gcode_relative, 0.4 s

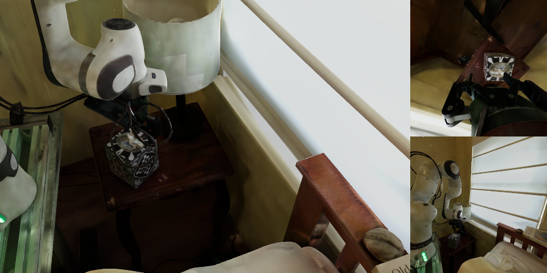R 310 172 -71, 0 0 -100, -68 73 0, 88. Camera 336 -569 682, 14 68 -72, 98 -21 0

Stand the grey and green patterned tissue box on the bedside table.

M2
